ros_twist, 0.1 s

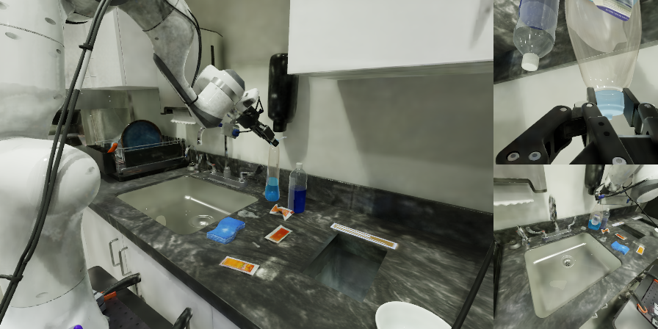R 699 -39 243, 59 -42 -69, 57 82 -2, 31. Camera -88 -480 404, 78 56 -27, 58 -81 0

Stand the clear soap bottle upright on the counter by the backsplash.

twist: {linear: {x: 0.000, y: 0.000, z: 0.000}, angular: {x: 0.03, y: -0.02, z: -0.02}}
gripper: {position: 0.000}
